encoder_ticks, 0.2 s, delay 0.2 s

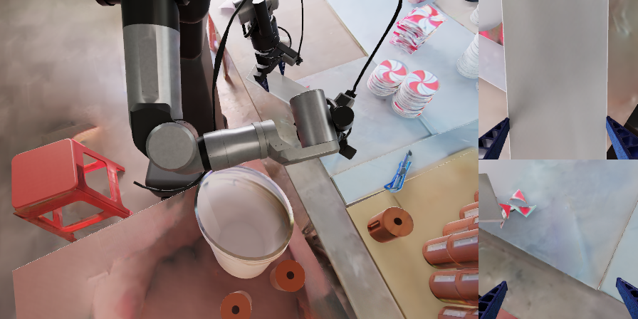R joints -10 -56 8 -103 -74 64 -131, 376 -273 165, 34 47 -82, 81 -59 0, 103. L joints -21 23 -60 -114 9 83 54, 235 11 66, 29 -20 -94, -57 -82 0, 91. Camera 186 -665 850, -7 42 -91, 100 6 -5
1932,1416,2141,877,1204,2782,562,103,1812,2315,1368,753,2146,2992,2657,91

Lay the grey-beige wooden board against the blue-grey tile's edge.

1932,1416,2141,877,1204,2782,562,103,1729,2293,1328,810,2239,2946,2802,51
